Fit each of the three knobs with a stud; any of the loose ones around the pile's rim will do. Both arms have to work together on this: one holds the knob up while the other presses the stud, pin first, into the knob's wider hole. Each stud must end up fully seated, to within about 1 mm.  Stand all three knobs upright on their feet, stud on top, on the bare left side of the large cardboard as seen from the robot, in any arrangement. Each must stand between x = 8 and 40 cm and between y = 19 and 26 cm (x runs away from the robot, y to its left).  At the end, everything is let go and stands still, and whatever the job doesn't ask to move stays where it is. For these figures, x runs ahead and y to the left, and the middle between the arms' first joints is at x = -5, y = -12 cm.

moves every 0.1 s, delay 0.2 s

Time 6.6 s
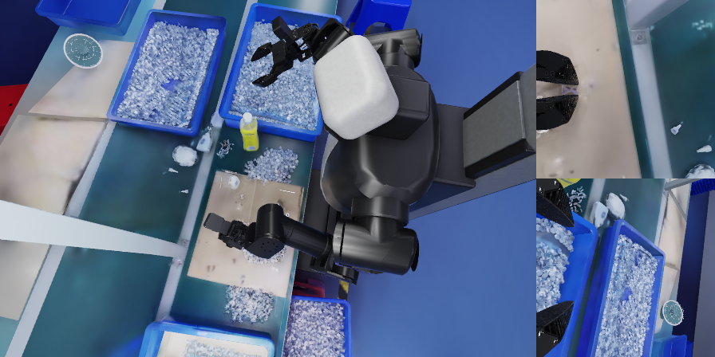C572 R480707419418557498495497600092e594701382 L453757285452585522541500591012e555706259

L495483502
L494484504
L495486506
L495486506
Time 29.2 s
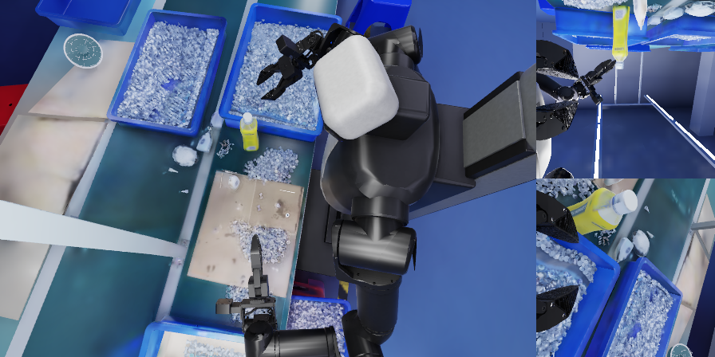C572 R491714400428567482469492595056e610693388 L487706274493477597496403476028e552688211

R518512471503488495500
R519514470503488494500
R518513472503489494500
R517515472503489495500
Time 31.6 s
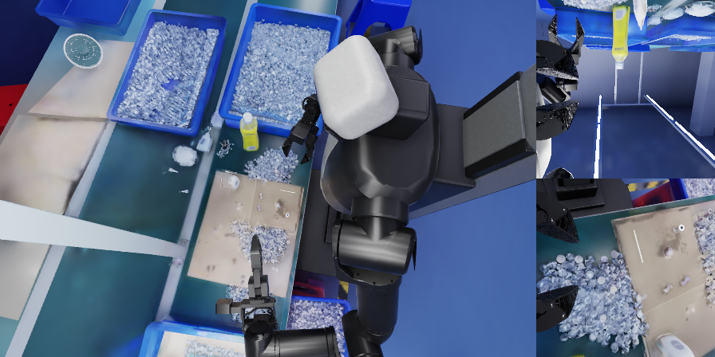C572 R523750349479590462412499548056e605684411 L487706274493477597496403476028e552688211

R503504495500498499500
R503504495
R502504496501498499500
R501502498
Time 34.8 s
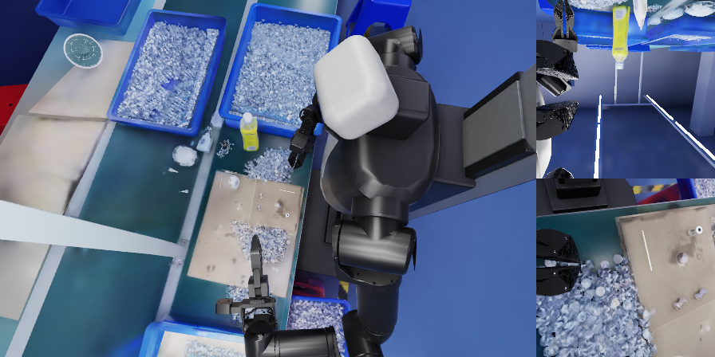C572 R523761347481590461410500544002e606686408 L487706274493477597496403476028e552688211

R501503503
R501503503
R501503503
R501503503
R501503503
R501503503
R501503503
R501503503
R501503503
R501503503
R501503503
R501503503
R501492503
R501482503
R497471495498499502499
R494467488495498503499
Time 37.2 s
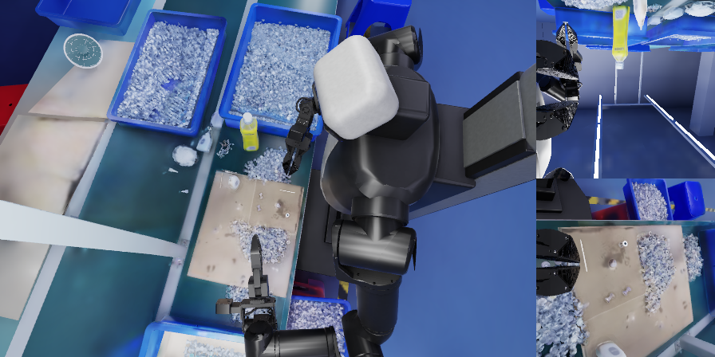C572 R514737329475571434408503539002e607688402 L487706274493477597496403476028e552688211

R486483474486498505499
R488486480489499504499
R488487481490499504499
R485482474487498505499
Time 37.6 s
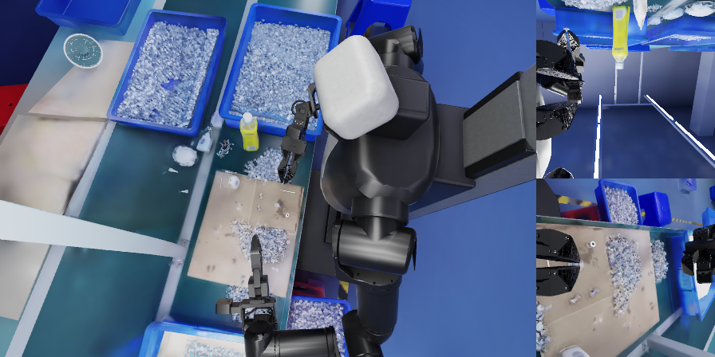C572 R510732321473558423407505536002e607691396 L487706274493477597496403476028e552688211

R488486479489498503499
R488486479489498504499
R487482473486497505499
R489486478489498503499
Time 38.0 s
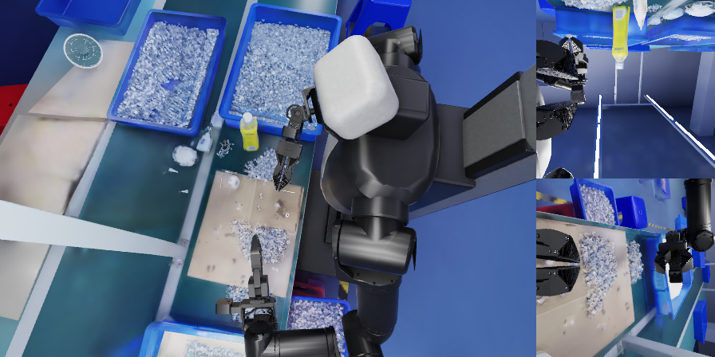C572 R504726312472543414405504532002e605695391 L487706274493477597496403476028e552688211

R489486478490498504499
R487481473487497505499
R490485477489498504499e484507498
R489485478489498504499e482507501
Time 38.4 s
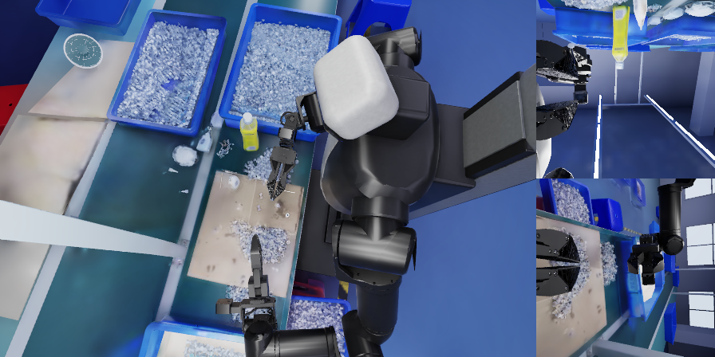C572 R499719302473526407404504529002e600698386 L487706274493477597496403476028e552688211

R489483474487496505499
R490486477489497504499
R490486477489498503499
R490484476488498504499e476507498
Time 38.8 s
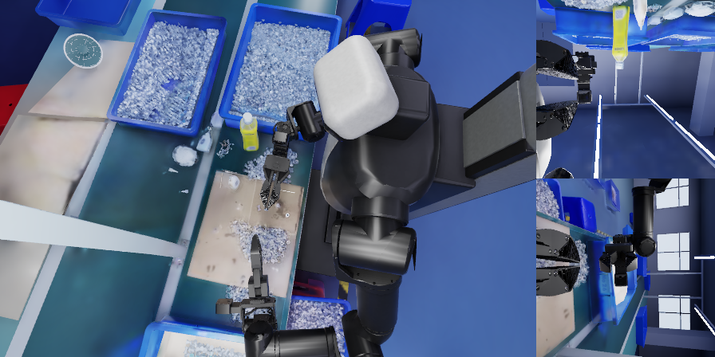C572 R495714293475509404403503526002e592701384 L487706274493477597496403476028e552688211

R490485477489497504499e473506503
R496494487495497502499
R496493489495498502499
R496490488494499503499e485502502
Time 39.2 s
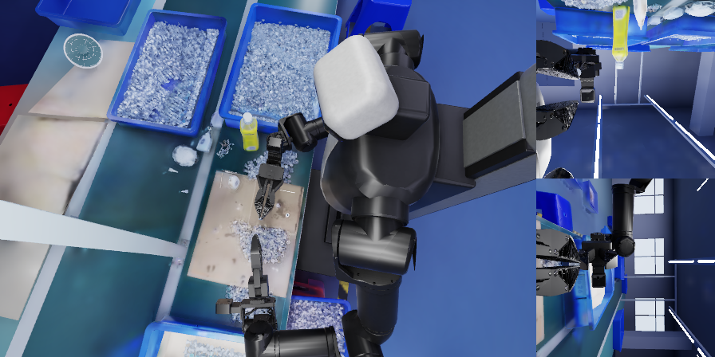C572 R491709286477495403403502523002e584704382 L487706274493477597496403476028e552688211

R496491488494499502499e482502506
R499494490496498502499
R499495491497498502499
R498494493497499501499
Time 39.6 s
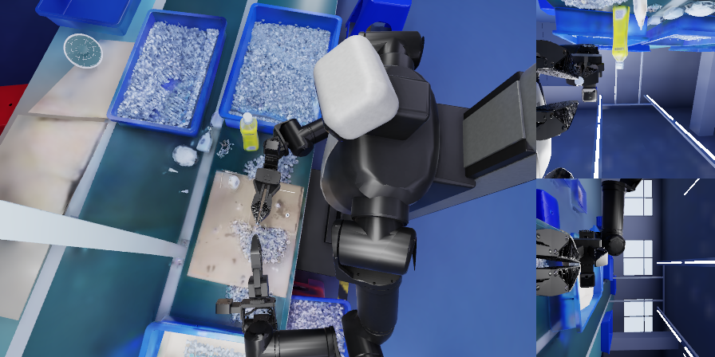C572 R489707282478487403402501522002e579704383 L487706274493477597496403476028e552688211

R498494494497499501499e487500508
R499494494497499501499e485499511
R501497494498498502499
R501495493498499502499
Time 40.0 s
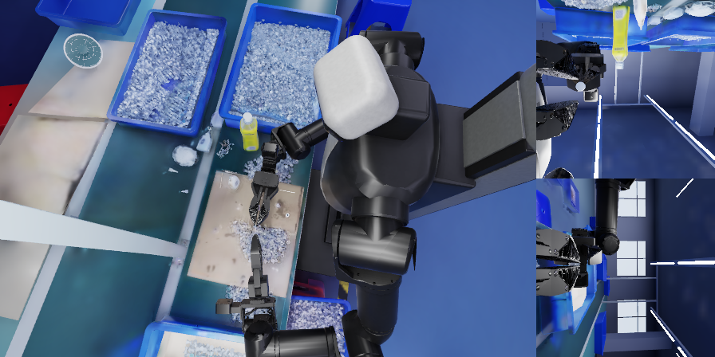C572 R487705280479483404402501522002e576705383 L487706274493477597496403476028e552688211

R500496495
R501496497e494499504
R501498499e495499505
R502498499
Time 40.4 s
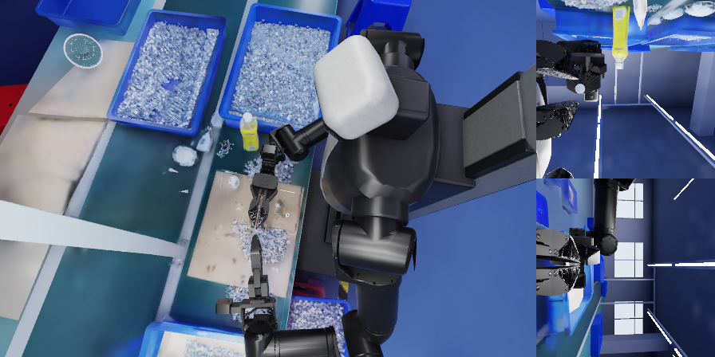C572 R487704279479481404402500522002e574705383 L487706274493477597496403476028e552688211

R502498499
R502497499
R501498499
R501498499
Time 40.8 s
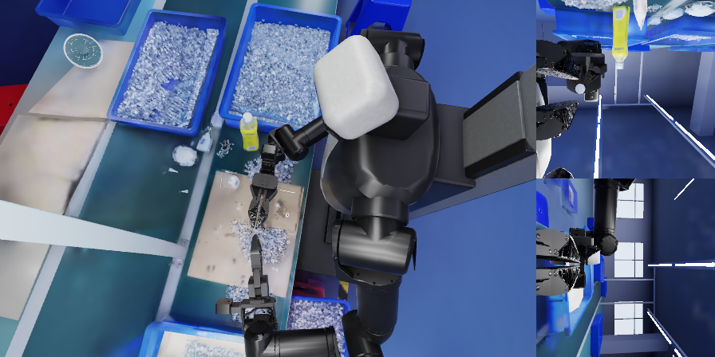C572 R487705279479482404402500521002e573704385 L487706274493477597496403476028e552688211

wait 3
L500499502
L500499503
L500500503
L500500504
L500499504e500492491
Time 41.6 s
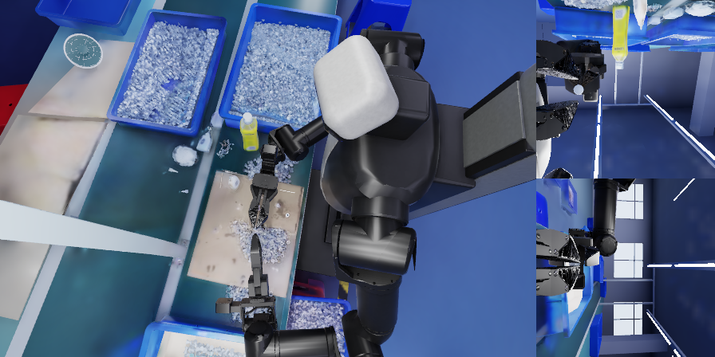C572 R487704279480481404402500521002e573705384 L487706275493477597496403477028e552688210

L500499504e499490489
L501503502
L501502504
L501500504
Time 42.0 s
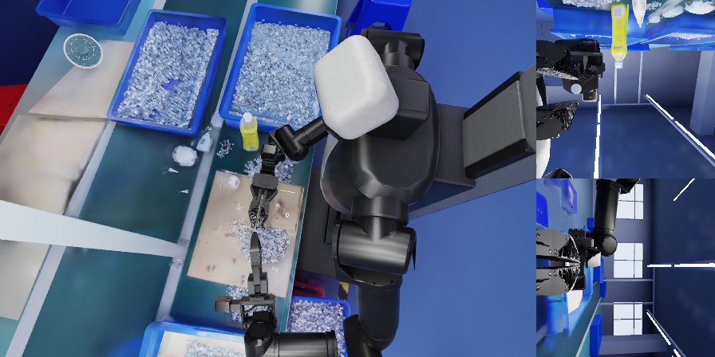C572 R487704279480481404402500521002e573705384 L486706277493477597496403477028e552686208

L500499504e499490490
L500498504e498487486
L503503503
L502502503
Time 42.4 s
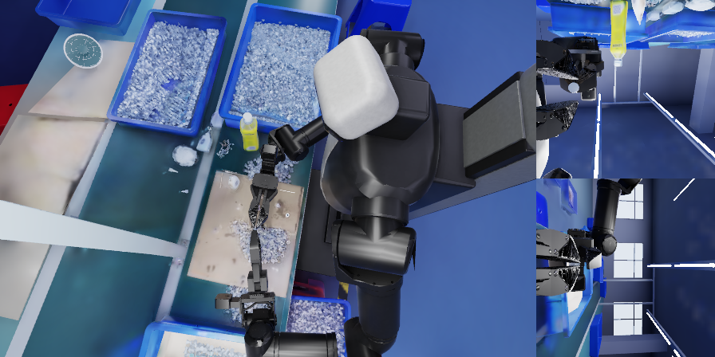C572 R487704279480481404402500521002e573705384 L486705278493476597497403476028e551685207

L501500502
Le499494494
L500499501501500500472e499494494
L501502500500500499472
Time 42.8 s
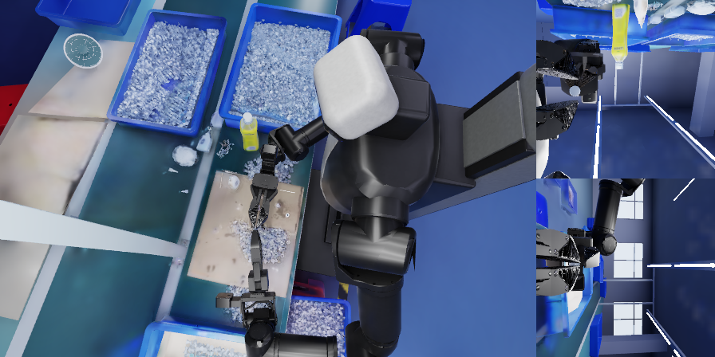C572 R487704279480481404402500521002e573705384 L486705279493476597497403476028e551683205

L501501500500500499481
L500501500500500500488
L500501500500500500488
L500500501500500500488
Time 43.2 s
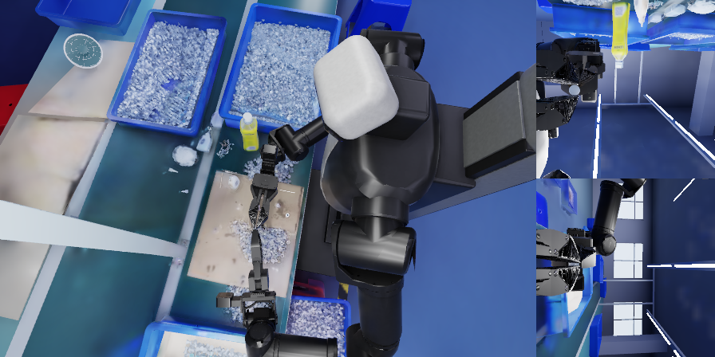C572 R487704279480481404402500521002e573705384 L487705279493476597496403476013e551682204

hold
hold
hold
hold
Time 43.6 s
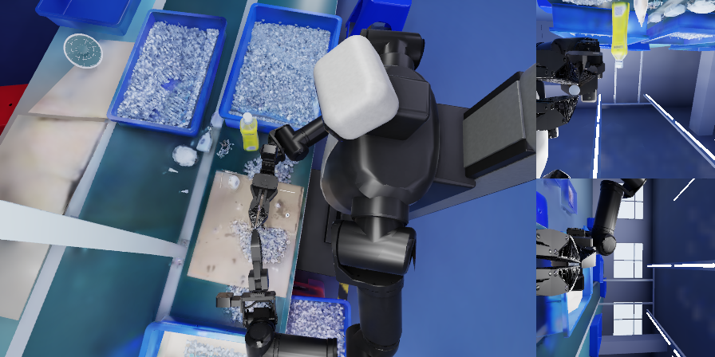C572 R487704279480481404402500521002e573705384 L487705279493476597496403476013e551682204

L500501500500500500514
L500501500500500500511
L500500500500500500508
hold
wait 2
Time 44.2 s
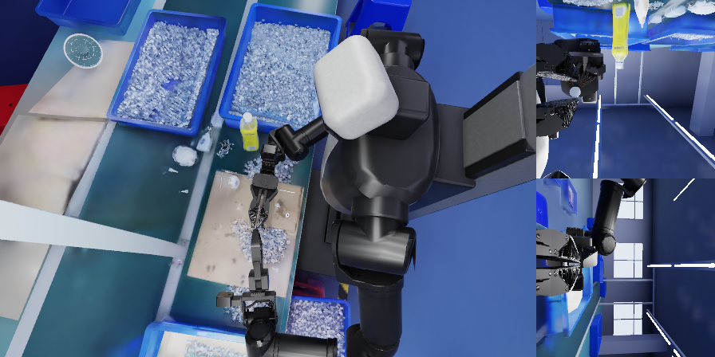C572 R487704279480481404402500521002e573705384 L487706279493476597496403476022e551682204

hold
L500499501
hold
Le499493494
Le499493494
L502503501499501499478
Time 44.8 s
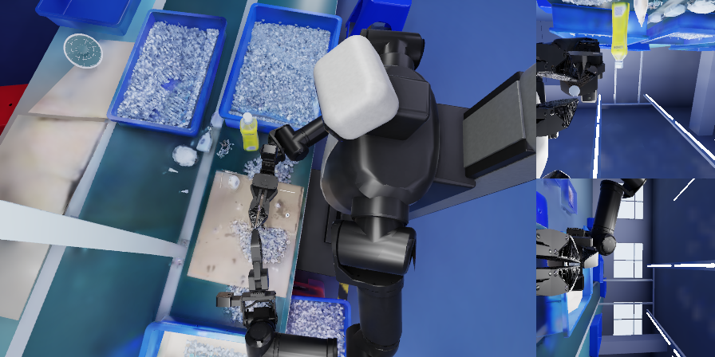C572 R487704279480481404402500521002e573705384 L486705279492475597497403475022e551682204

L501501501500500500478
L499500501500500500486
L500500501500500500488
L500500500500500500488
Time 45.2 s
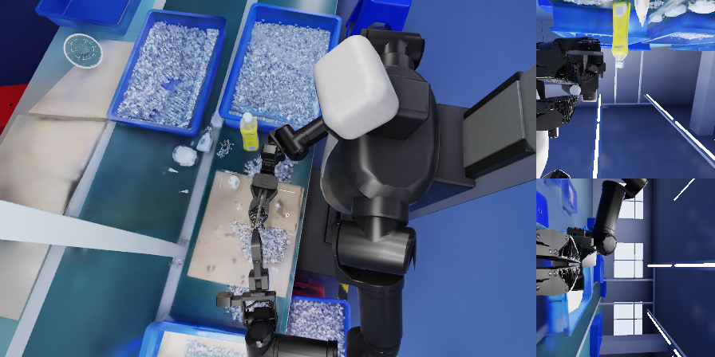C572 R487704279479481404402500521002e573704385 L487705279493476597496403476013e550681203

L500500500500500500488
hold
hold
hold
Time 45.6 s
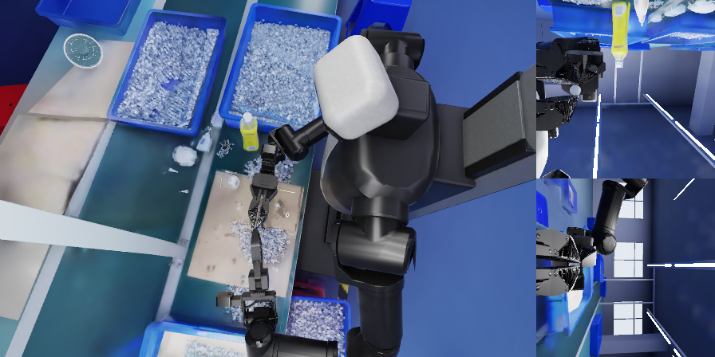C572 R487704279479481404402500521002e573704385 L487705279493476597496403476013e550680203

hold
R501500500500499500526
R501500500500499500526
R500500500500500500521
R497501501500501499508
R498501501
hold
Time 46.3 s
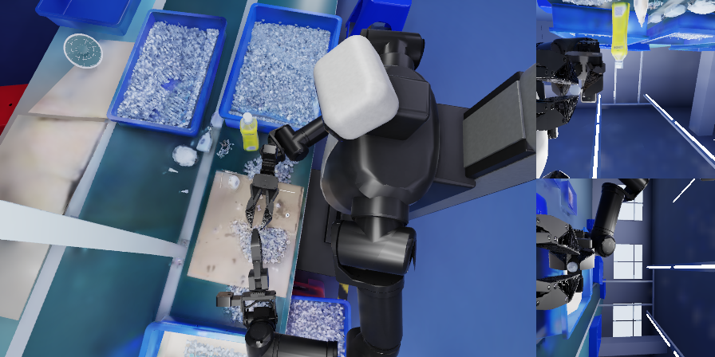C572 R488704278480481404402500520026e573705384 L487706279493476597496403476013e550680203

hold
hold
R502501506501500500500
R504502510503499500500
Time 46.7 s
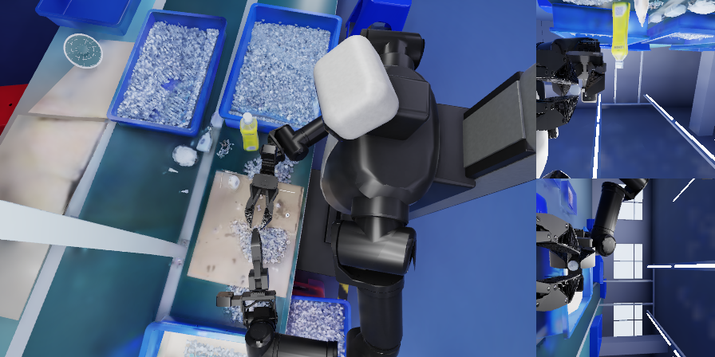C572 R487704278480481404402500520027e573704385 L487705279493476597496403476013e550680203

R506508512507498500500
R507511511509497501500
R509516511513496502500e495493527
R510520510516495501500e493492528
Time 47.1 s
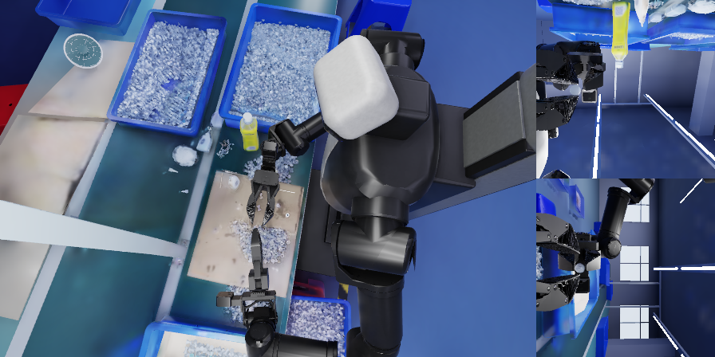C572 R490707282483489402402499517027e573703391 L487705279493476597496403476013e550680203

R513521509517494501500
R514520508517494502500
R513522509517494502500
R513522509517493501500
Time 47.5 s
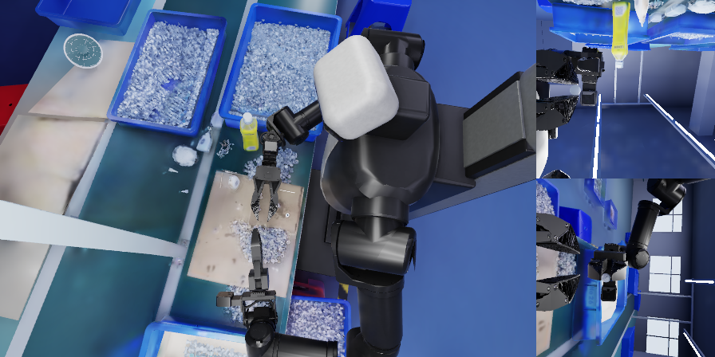C572 R494716286490513401401495510027e571700400 L487705279493476597496403476013e550680203

R511522509518493501500
R508521509517494502500
R503521511517494502500
R499522512517494501500
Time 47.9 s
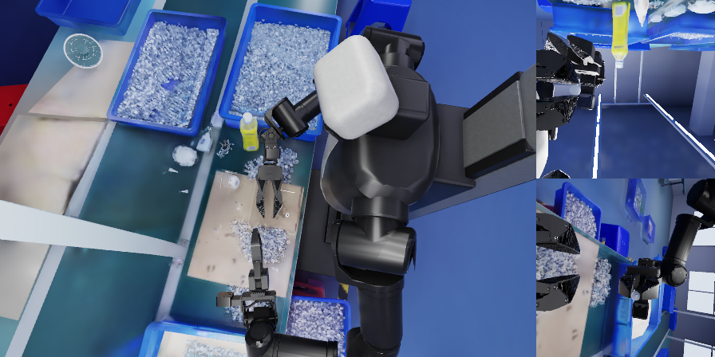C572 R498726290498538407400493499027e565697405 L487705279493476597496403476013e550680203

R492521512517494502500
R490521512518493501500
R487522513518493501500
R486522514517494502500e469494492
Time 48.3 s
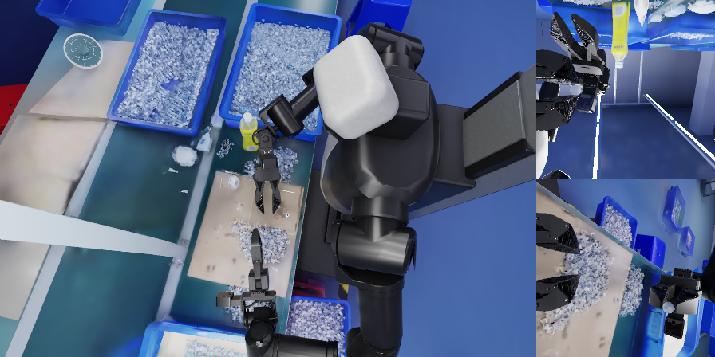C572 R497735296506560420401494489027e555695406 L487705279493476597496403476013e550680203

R487522513516495501500e473495491
R490518510513496501500
R491515508511496501500
R496509505507498500500
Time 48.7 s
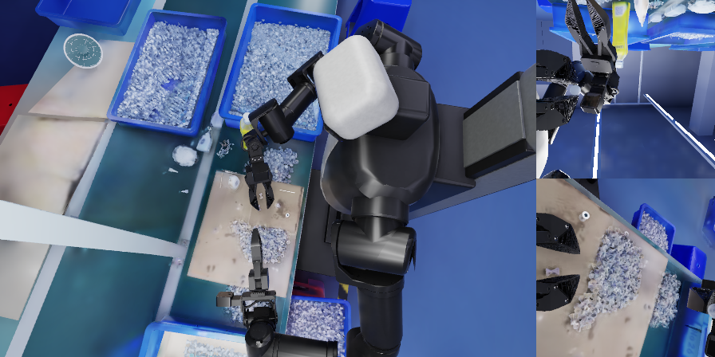C572 R491744301510576436402496481027e544693404 L487705279493476597496403476013e550680203

R496507504505498500500
R497509505506498500500
R495509505506498501500
R497507504505498500500
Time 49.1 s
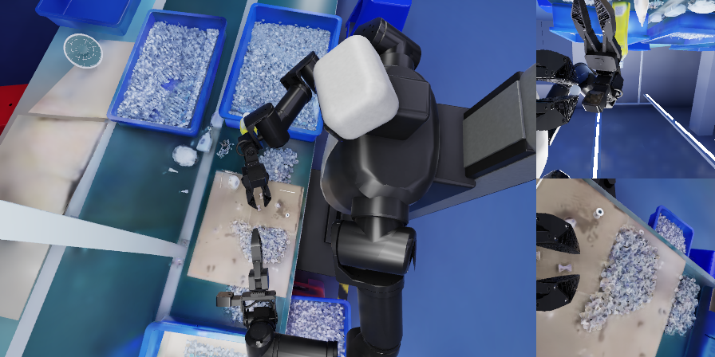C572 R490747304512582444403498477027e539691402 L487705279493476597496403476013e550680203

R497507504504499500500
R497506503504499500500
R498506504504499500500
R497506504504499500500
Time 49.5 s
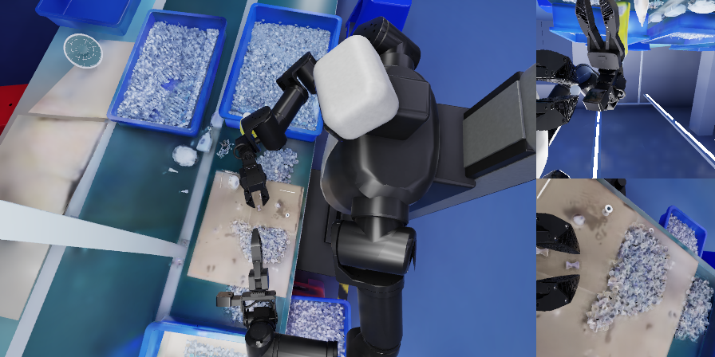C572 R489749305513585449403499475027e535690401 L487705279493476597496403476013e550680203

R498505503503499500500
R499503501
R500502501
hold
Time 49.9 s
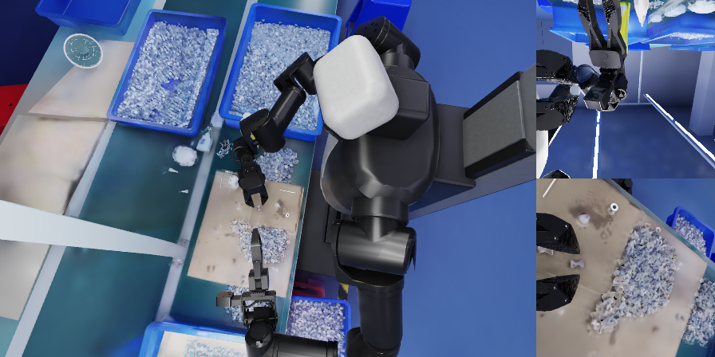C572 R488750305513586451403500474027e534690400 L487705279493476597496403476013e550680203

hold
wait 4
R500504499 L498503500499501508490
R500508497 L495505499498503515490
R501511497 L494505499498504518490
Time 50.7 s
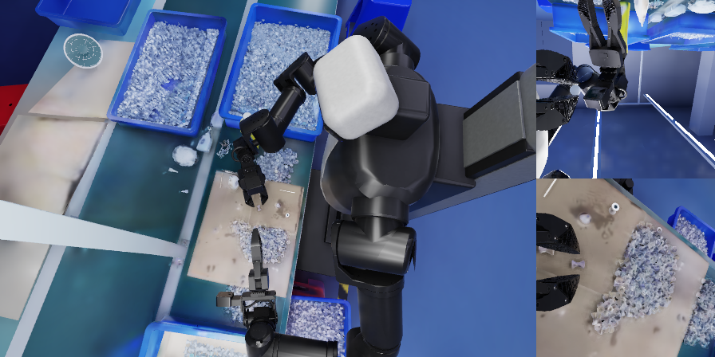C572 R488751306513587452403500474027e534690400 L487706279494476597500403476013e549680203

R502511497 L494505499498504518490
R502510498 L494506500498505517490
R501509498 L493506500498505518490
R501509499 L493506499498504518490
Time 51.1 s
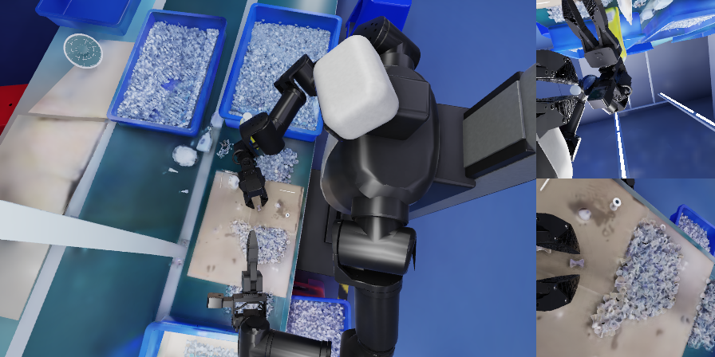C572 R488755305513587452403500474027e534691399 L484708278506479598524405478013e545680202

R501510499 L494506499498504517490
R501506499 L494506499498504517490
R501502500 L493506499498504518490
R501500499500500500473 L493507499498504518490
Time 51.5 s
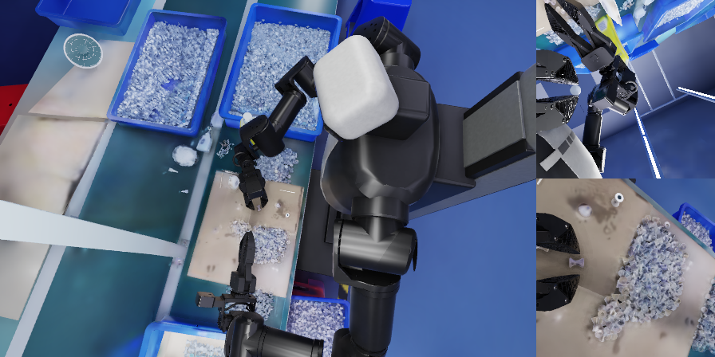C572 R488758304513587452403500474027e535691398 L482711278517485597546414478013e541680203

R501500499500500500473 L493507499499503517490e489496498
R501500499500500500482 L493507499499503517490e488496498
R500500500500500500490 L494510498497504517490
R500500500500500500490 L493510498498504518490
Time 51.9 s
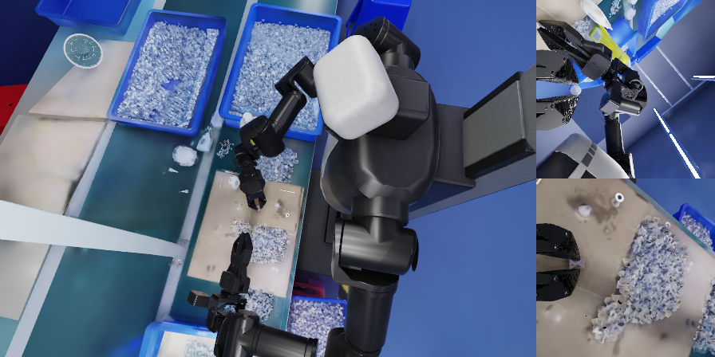C572 R488758304513587452403500474011e535691398 L479714277524492597566428477013e537680203

R500500500500500500490 L492510499498504518490
R500495500 L493511499498504517490e489499502
R500489500 L493510499499504517490e489497500
R500485499 L493512498498504517490
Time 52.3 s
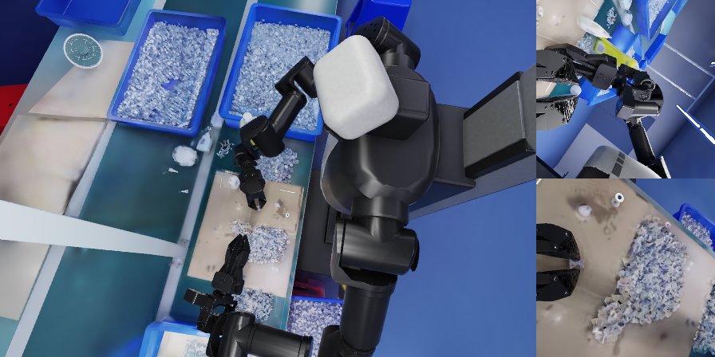C572 R488758304513587452403501474011e534691398 L476718276531502595581448474013e534681205

R498485500 L493512498498504518490
R497485501499501501490 L492511499499503518490
R497485501 L492511499499503517490e491499502
R497486498498502500490 L493511499498504517490e489496500
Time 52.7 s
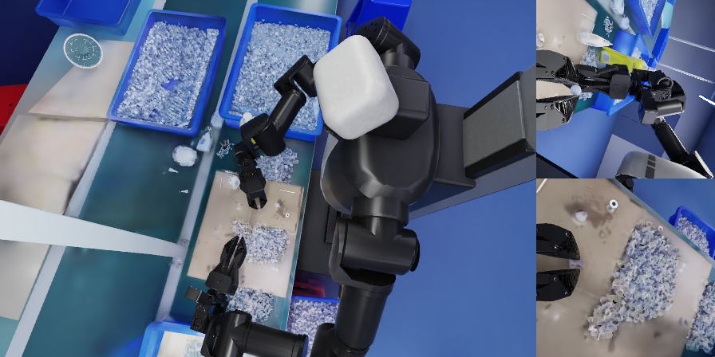C572 R488753304513587452403500474011e534690398 L474723275535513593591470471013e530681206

R496487496497503500490 L493512497497504517490
R494488493495505500490 L493511499498503517490
R494489491493506500490 L492511499499503517490
R493491490492508500490 L494506500499502510490e491495499
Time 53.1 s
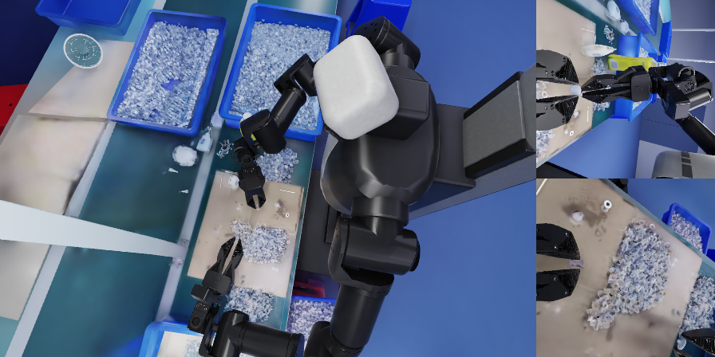C572 R487748303511585448402499479011e535691399 L471728274535525590594492466013e527681207

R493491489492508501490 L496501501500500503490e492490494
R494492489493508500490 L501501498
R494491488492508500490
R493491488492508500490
